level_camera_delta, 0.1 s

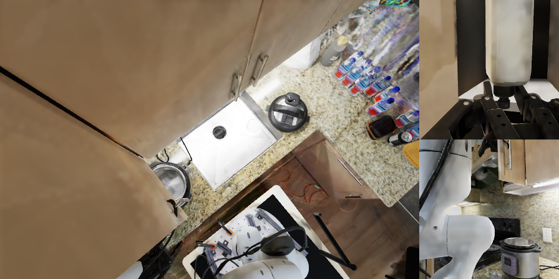R -267 661 0, -32 24 92, -94 0 -33, 28. Camera 1690, 0 98 22, 100 0 0

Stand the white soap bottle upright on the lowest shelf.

R496492501502499501472
